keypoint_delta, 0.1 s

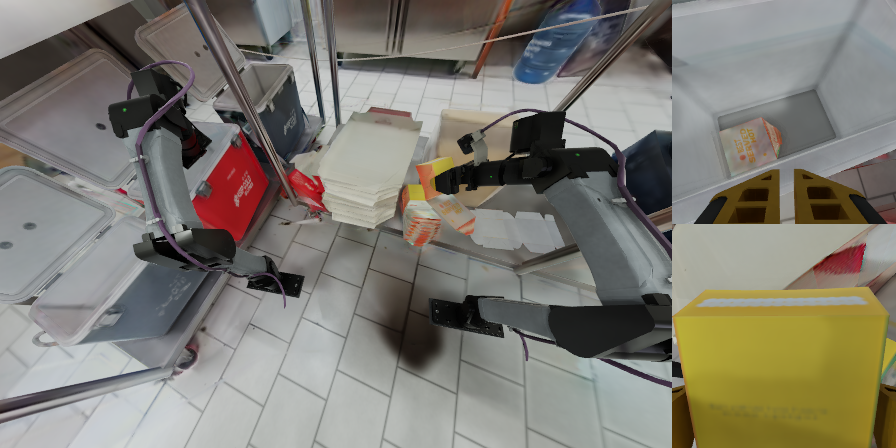R 263 429 362, -58 63 52, 80 30 52, 88. L -453 345 432, -57 71 42, 53 -8 84, 3. Camera 716, -8 88 47, 100 10 0

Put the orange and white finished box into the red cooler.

R488491492485468488456462514 L516484477524471548522474562
